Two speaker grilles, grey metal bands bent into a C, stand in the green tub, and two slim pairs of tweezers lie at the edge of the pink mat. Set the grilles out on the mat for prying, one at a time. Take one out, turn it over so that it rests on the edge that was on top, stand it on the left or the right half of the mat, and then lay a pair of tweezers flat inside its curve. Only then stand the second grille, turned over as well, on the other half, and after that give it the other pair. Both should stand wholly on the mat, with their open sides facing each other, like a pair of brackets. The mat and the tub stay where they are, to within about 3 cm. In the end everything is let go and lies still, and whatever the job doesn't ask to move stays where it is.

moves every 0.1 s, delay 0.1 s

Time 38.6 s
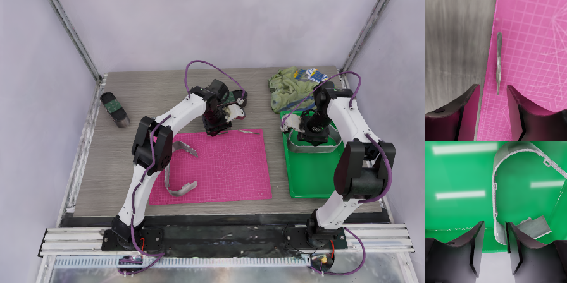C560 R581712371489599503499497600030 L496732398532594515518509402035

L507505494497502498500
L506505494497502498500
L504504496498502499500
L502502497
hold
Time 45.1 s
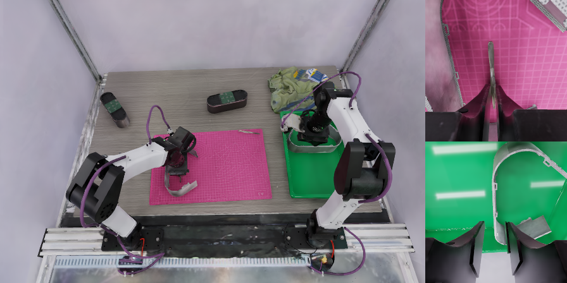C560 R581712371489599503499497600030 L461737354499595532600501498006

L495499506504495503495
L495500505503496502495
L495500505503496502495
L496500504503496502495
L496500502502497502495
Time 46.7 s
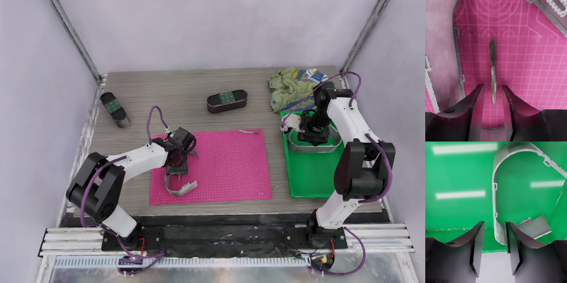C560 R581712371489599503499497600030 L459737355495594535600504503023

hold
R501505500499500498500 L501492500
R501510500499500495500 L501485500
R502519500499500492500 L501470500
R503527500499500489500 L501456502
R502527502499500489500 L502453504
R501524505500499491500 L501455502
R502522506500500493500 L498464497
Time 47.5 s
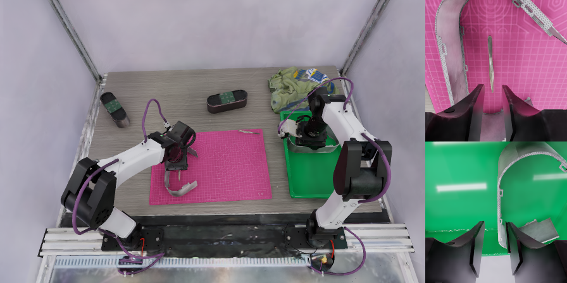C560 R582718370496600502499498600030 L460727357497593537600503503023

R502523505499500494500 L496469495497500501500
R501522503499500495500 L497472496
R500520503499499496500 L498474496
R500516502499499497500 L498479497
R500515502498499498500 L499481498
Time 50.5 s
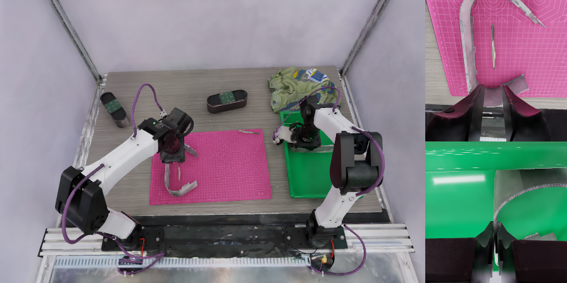C560 R583729372503600502499498600003 L460712356496594535600503502023

R500429502
R500426500
R500431495
R500452488
R500467487
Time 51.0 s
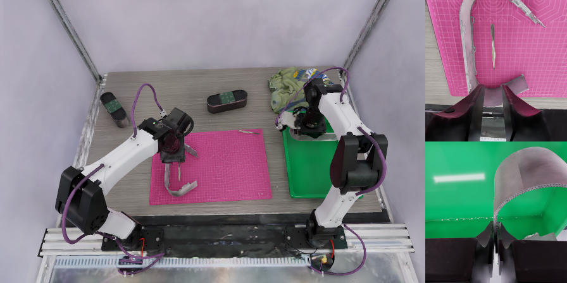C560 R583711376503600502500498600003 L460712356496594535600503502023

R500478489
R500480493503499500499
R499481498505499501498
R499485502505499501498
R499493503504499500498
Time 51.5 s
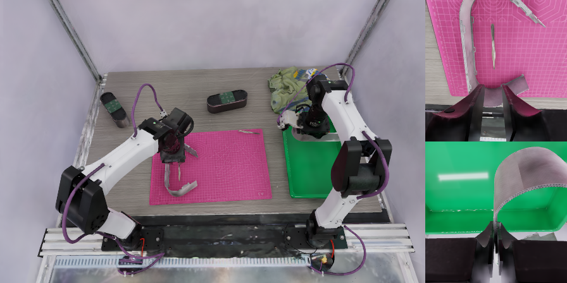C560 R583705372503600500500500600003 L460712356496594535600503502023

R499501503
R499505502
R500505502
R500505502
R500505501
R500505500
R500505500
R500504499
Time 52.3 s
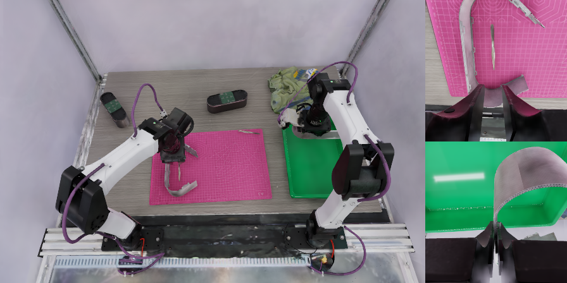C560 R583704372503600503499497600003 L460712356496594535600503502023

R500503499
hold
hold
hold
hold
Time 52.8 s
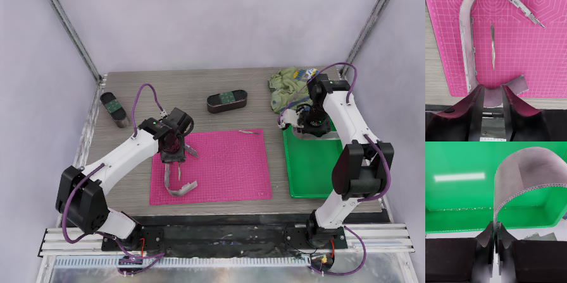C560 R583704372503600503499497600003 L460712356496594535600503502023

hold
R497498500499503502498 L501499500500500498500
R495496500500505504498 L502498500500500496500
R488489499500511508498 L506495500500501491500
R481483500501517512499 L508492499500501487500
R476476500501522516498 L510489499500501483500
R472473499500525519498 L512487498500501480500
R470474496498526521498 L513487497500502478500
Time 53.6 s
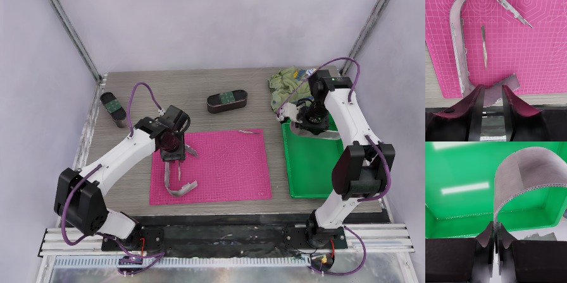C560 R577699373492600506513495599003 L463710357509593535599490502023

R470475495496526522498 L514489495499502478500
R469476494495526523498 L514490495499503478500
R469477495494525524498 L516489495499503477500
R468478495493525525498 L517488495500504477505
R467478496493524526498 L517487496500504477505
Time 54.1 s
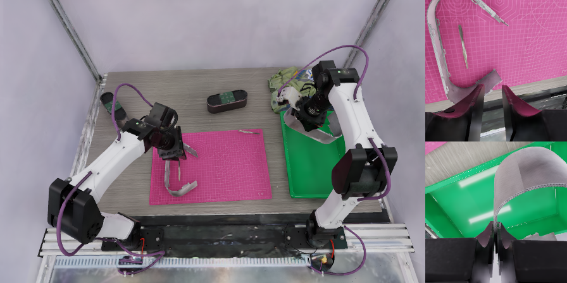C560 R567691373472596509538503593003 L466706357530589534594467503024

R466479496492524527499 L518485496500504476505
R466479498492524527498 L518485496500504476500
R466477499492523528498 L518485496500503476500
R465475500493523528498 L518484495500503475500
R465474501493522529498 L518483496500503475500
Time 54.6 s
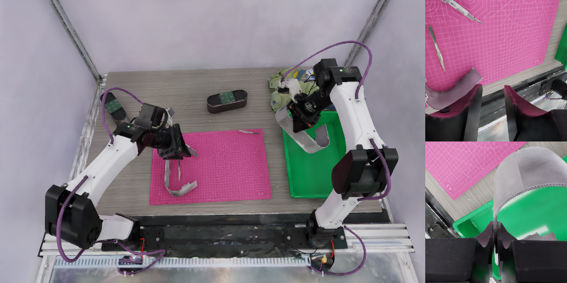C560 R557687371452587508553522582003 L471703357549581533585448500029

R464474501493521529498 L518481496500502474500
R464474499493519529498 L519480496500502474500
R463474500493519530498 L519480496500502474500
R462473500492518530498 L519478496500502474500
R461473501492516531498 L518478497500503474500
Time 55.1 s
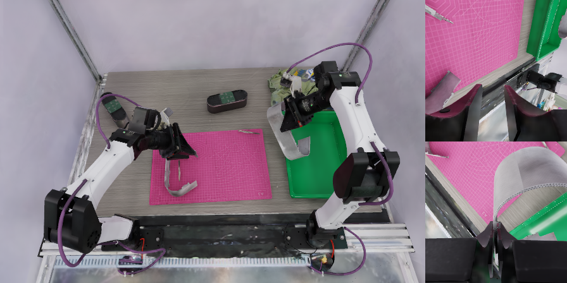C560 R546683370431571513561549562003 L476699357569565532568427500029

R460472502491515531498 L517477497501503473505
R459473502491513531498 L516476497501503473505
R457474502491512531498 L516476496501503473500
R457475502491511532498 L516473496501503474500
R458475503491510532498 L515472497502503474500
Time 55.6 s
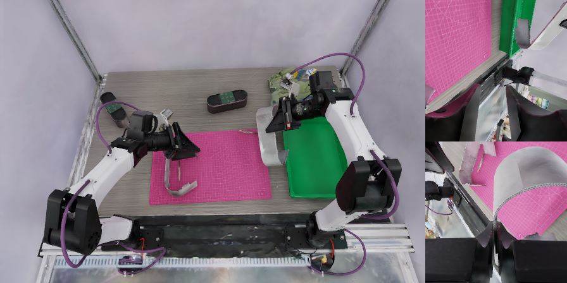C560 R535682370417553517555571544003 L481696357582548531550413501033

R458473505491509532499 L514472497502503474500
R458473506490508532499 L513472497502504474500
R459473506490507531499 L513473496502504474500
R461475505490505530499 L512474497502504475500
R464474506492504528498 L511477495501504478500
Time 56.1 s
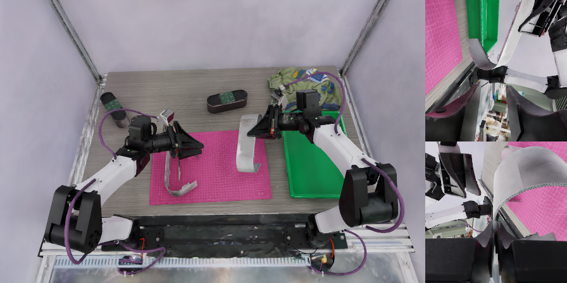C560 R521686369407531521535591521003 L486691358592524532525403501033

R472472506496503524498 L508478495502504482500
R477475507497502521499 L507480493503504486500
R482481507497502517498 L505484492503504490500
R484486507497502515498 L504489491501504492500
R487488506497502512498 L503493491500504494500
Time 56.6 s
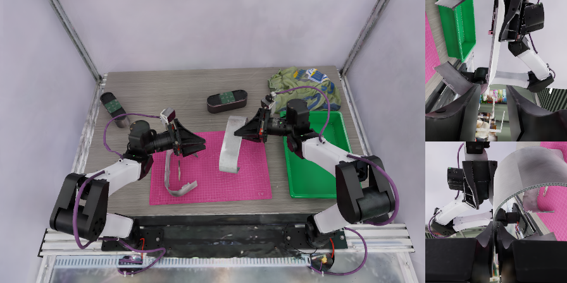C560 R511684368403512522514599509003 L488685360594508532509400499033

R489488506498503511498 L503497491499504495500
R492488506500503509498 L502499490499503497500
R493490505500503508498 L502500490499503498500
R492492505499502508498 L501501490499503498500
R492494505498502508498 L501501491499503499500
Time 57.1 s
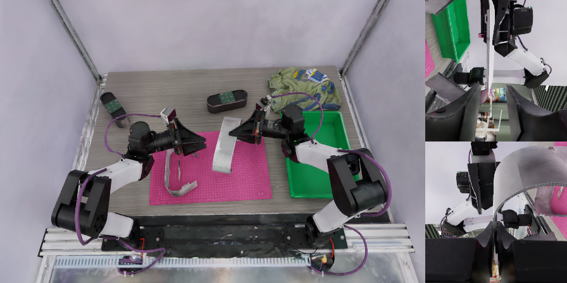C560 R507683368403504522504600503003 L489684359595504531505400498033

R494494505499502506498 L501501492
R497493505501502505499 L501500495
R499490505502502504498 L500499497
R500491505503502503498
R500493504502502503498
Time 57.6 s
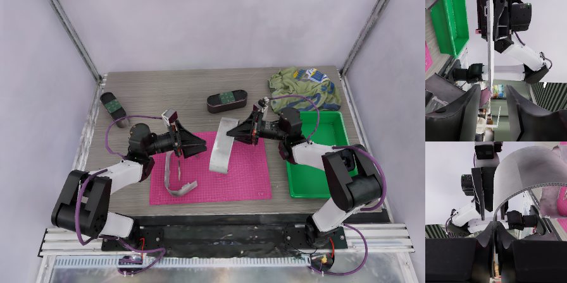C560 R506684369402501522501600501003 L489684357596504529504400499033

R500494504502502502498
R500495504502502502498
R500497503
R500498502
hold
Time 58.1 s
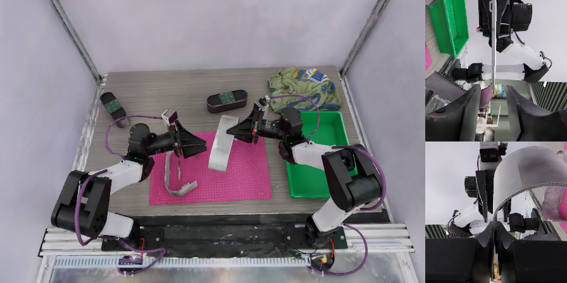C560 R506682369403499524499600503003 L489684357596503529504400499033

hold
hold
hold
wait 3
L505501502
L510501504
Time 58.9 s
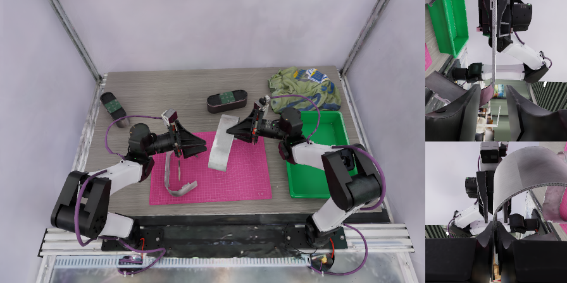C560 R506682370403498524499600503003 L489684357596504529504400499033

L518500506
L523500509500499499500
L524499514
L520495516501497499500
L516492516502496498500
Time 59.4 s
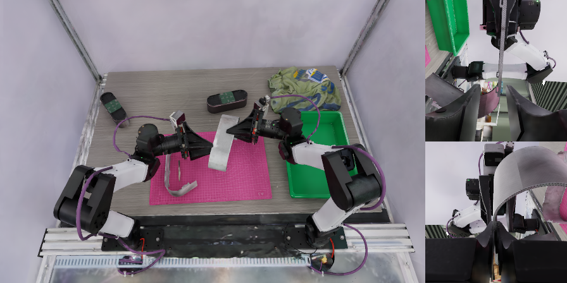C560 R506682370403498524499600503003 L496686356597506525505400502033

L514490514503496498500
L513493513502497498500
L513494512502497498500
L513493512502498498500
L511492511502498498500
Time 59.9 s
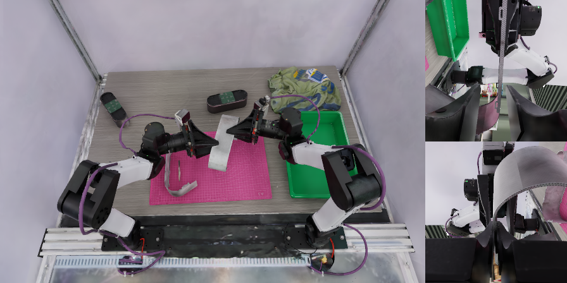C560 R506682370403499524499600503003 L499686358596506527505400502033

L510491511503498498500
L509491510503498498500
L507492510502498498500
L506493509502498498500
L505493509502498498500
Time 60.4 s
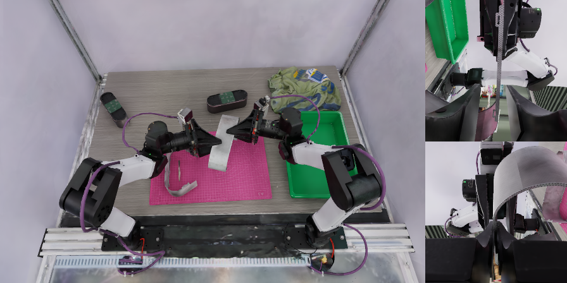C560 R506682370403499524499600502003 L502685358596505527505400501033

L504493508502498498500
L504493508502498498467
L504494506502499498467
L503495504502499499479
L502499502
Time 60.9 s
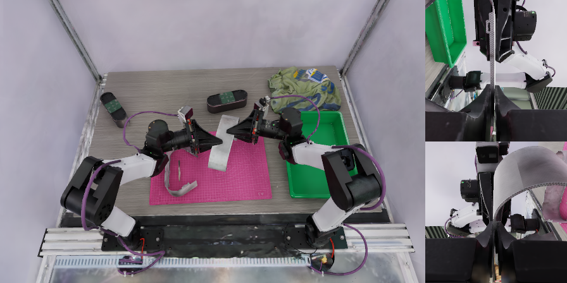C560 R506682370403499525499600501002 L502684360596503528503400500002

L501499502
L501500502
L501500502
L501500502
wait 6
R499499499501499500528
R499499499501499500528
R499499499501499500525
L498502499
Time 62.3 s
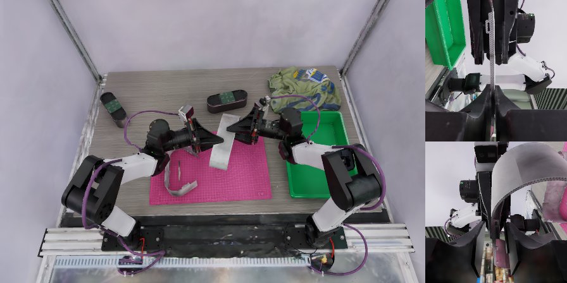C560 R506682370403499525499600502029 L503683361596503529503400499002

L498502498
L498502498
L498501498
R507499499 L496501498
R515499497 L494501499
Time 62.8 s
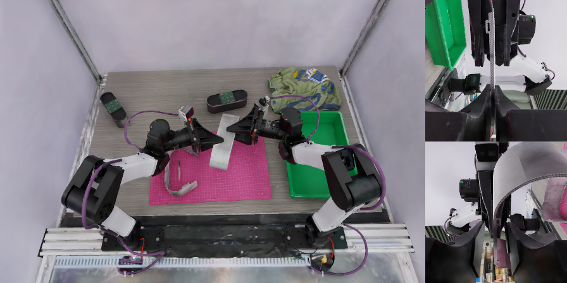C560 R506682370403499524499600502030 L503684361595503530504400500002

R530500495502499499500 L488500500
R542501493503499497500 L483501501
R537502492502499497500 L485501500
R530507494504495493500 L488502498500502502499
R523513496505491489500 L490503495500502504499
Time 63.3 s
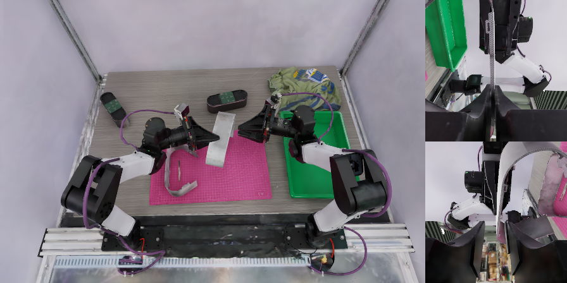C560 R516680370403499524501600508030 L500684363595504531504400500002

R523518502508488484500 L498506494501501511499
R525514509511487482500 L506505494503499517499
R525517508512486481500 L515505493504498522499
R524527503509485480500 L521509494504497526499
R525535501506484479500 L522518494503496529499
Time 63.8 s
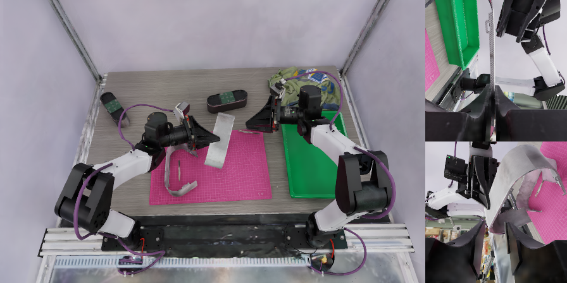C560 R521679374402512514515595528030 L501684363593516532518402497002

R528535501507484478500 L520526496501494531499
R530530500509483477500 L516529497501493532499
R532527499511482476500 L514529498501493532499
R533527497511482475500 L512532500502493532499
R533526494510483475500 L511536501501492533499
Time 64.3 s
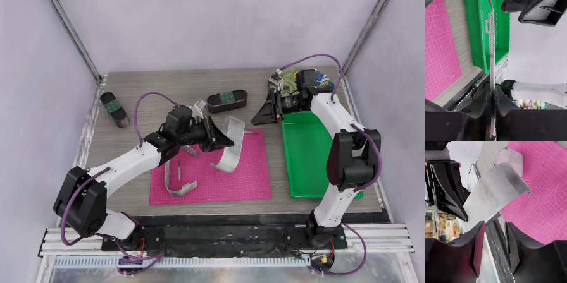C560 R527686381405532503530583548030 L511689360583543536548413494002

R532525491508484476500 L509538501501492533499
R530523492507485477500 L507535501502492533499
R530520497507486478500 L506532501503493532499
R530521500507487479500 L504531502504493532499
R529520501507487479500 L503531501504493532499
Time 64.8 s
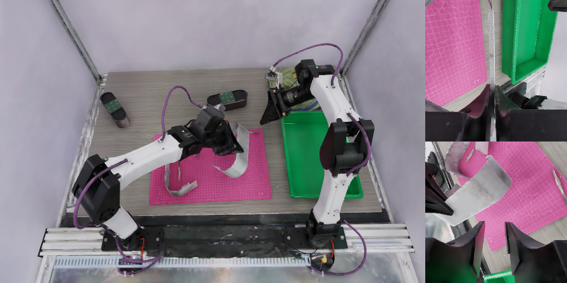C560 R536692385419559497539558572030 L519700359558570541578438495002

R529520501507487479500 L502532501504492532499
R528519502508487478500 L501531501504492532499
R529519502508487478500 L500530501504492532499
R528519503508487478505 L498529500504492532499
R527519504508487478505 L497528500504491532499
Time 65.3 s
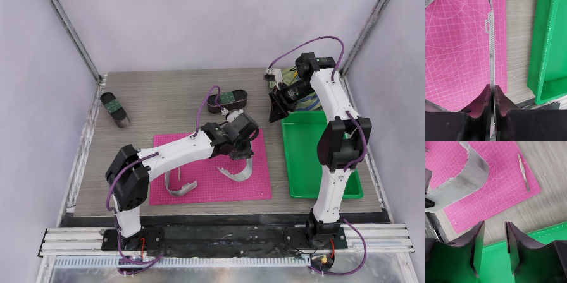C560 R544696389434575499539535585030 L525709359533582546594465495002

R526519504508486479500 L495528499504491531499
R526519505509486479500 L493529498503490530499
R524518505508488480500 L488530498503491525499
R522516505507489482500 L483529499502492519499
R518514503505491485500 L481525499502493515499
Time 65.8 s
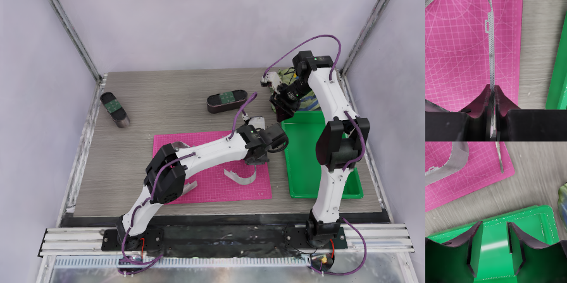C560 R551700393453588503531513594034 L529719358506587549600494498002

R514513498502494489500 L484515501503494510499
R512512495500496492500 L488513502503495507499
R509510492498498493500 L491511501503496505499
R507506492498498495500 L492512500503497504499
R506505491498498495500 L492515500502497504499
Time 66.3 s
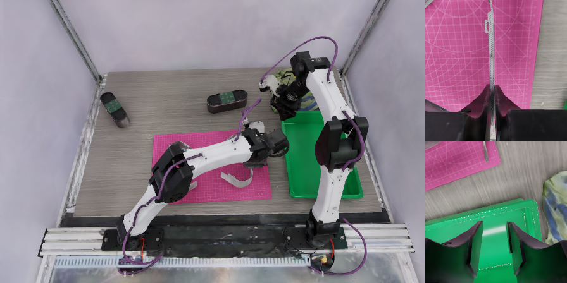C560 R555703396462592507524503597034 L527724359499587550600501501002

R506505491498498496500 L491518499502497504499
R505504489497499496500 L491517499502497504499
R504503488497500497500 L492517499502497504499
R503502488496501498500 L492513500502497504499
R503502487496501498500 L493510500502497504499
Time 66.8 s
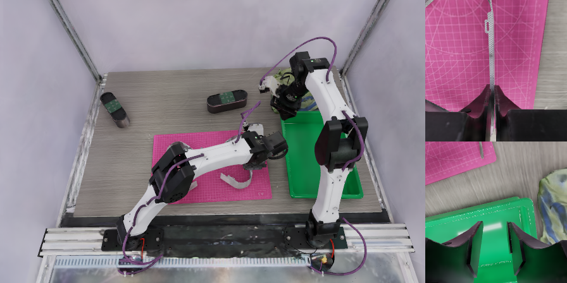C560 R555704397465593508522500597034 L527727359499587550600501501002

R503501488496501499500 L492510499502497504499
R502500488496501499500 L491510499502497504499
R502498491 L491509499502497504499
R501496492 L491509499501497505499
R501497494 L491508498500497504499
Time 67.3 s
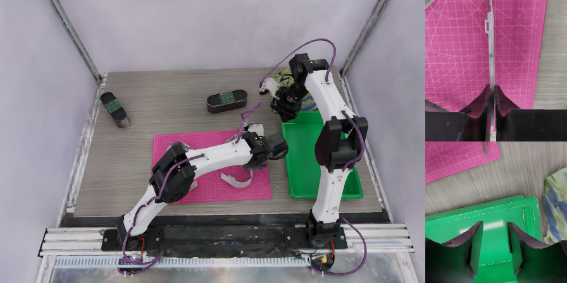C560 R556705395466594506522502597034 L527728359499586551600501501002

R500499496 L492507498500498504499
R500501498 L492506498499498503499
R500502500 L493505497499499503499
R500502500 L495504497
R500502501 L496504497
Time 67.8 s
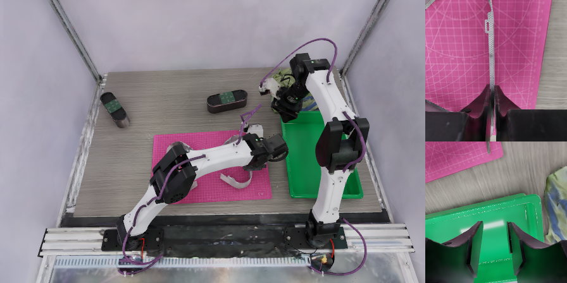C560 R556704394466594506522502597034 L526728359496585553600502503002

R500502501 L496503497
L496503498
L496503498
L497503498
L497503498
L497503498
L497503498
L497502497
L498502497
L500501498
L502500499
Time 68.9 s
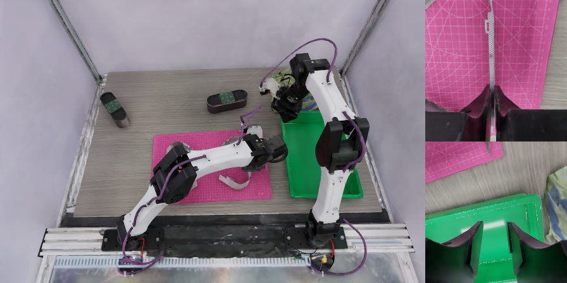C560 R556704394466594506523502597034 L525729359494585553600504504002

L502500499
L502500499499501499528
L502500499499501499528
L503500500499501499524
L509494504502501496500
L512489507504501494500
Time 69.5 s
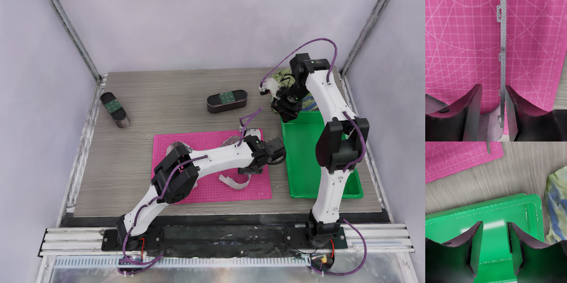C560 R556704394466594506523502597034 L522732356490587548599510503029

L511488508504500494500
L510489508504500495500
L508481507503500496500
L507473505503501497500
L502460504503500497500
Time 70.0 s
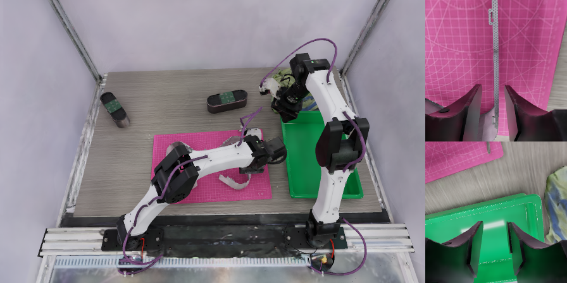C560 R556704394466594506523502597034 L524731357493586550600506503029

L495452501
L489453499
R494502500500499499500 L477452498
R489503501 L465455497
R486503501500499498500 L459463497
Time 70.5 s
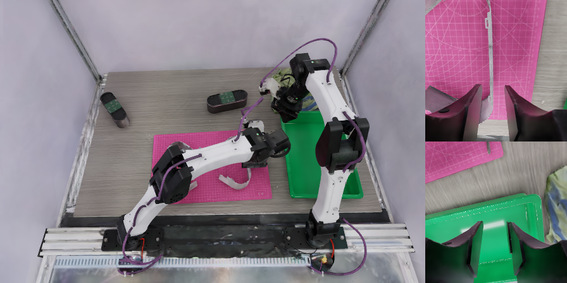C560 R556704394466594506523503597034 L525719358496586551600503503029

R477505502500498496500 L451472498
R470506504500499494500 L450481499
R465507507501499493500 L447488498499502503500
R472502509502500495500 L463489499
R472498512504500495500 L466487500
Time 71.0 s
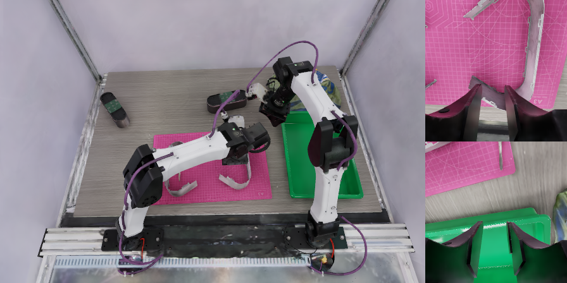C560 R546708392470595500519506598034 L507711357493586551600505505029

R472496514505501494500 L465488499
R465497514505500493500 L456490497
R470499510504499494500 L464490499
R475505506503499494500 L466487500
R484510506503500494500 L465490499
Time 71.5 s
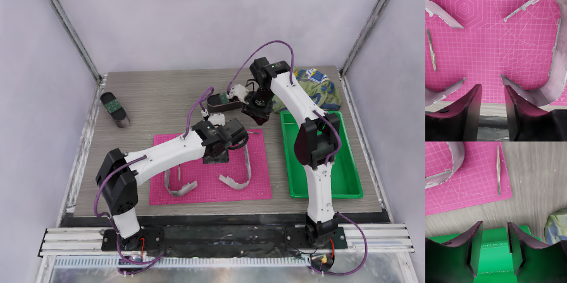C560 R532711394476597501515503599034 L492706357494586551600504505029

R484513508503500493500 L457493496
R488510510504501494500 L465493497
R488515511505500495500 L466490498
R492518511506499496500 L465492497500503500500
R496524513506499497500 L456495496
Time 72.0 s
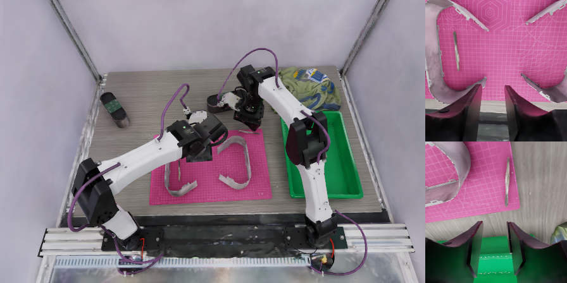C560 R528717393483599498515505599034 L479703356495585552600503505029

R498523510505500497500 L464495496
R497521510505500498500 L468494496500503500500
R496517510505499499500 L473496496499504501500
R496516510505499499500 L471500495498504502500
R496514509504499499500 L473499497499503501500
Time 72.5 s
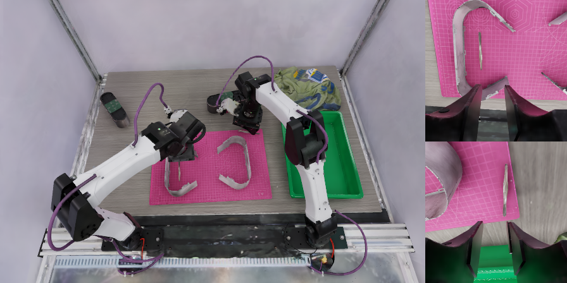C560 R529726393486599499515503599034 L465700356495585552600503506029

R496513509504499500500 L478499495498504501500
R496511508504499500500 L484500495498504501500
R496510507504499500500 L487501496498503501500
R496507507504499500500 L488503495498503502500
R496506508504499500500 L487503495498503502500
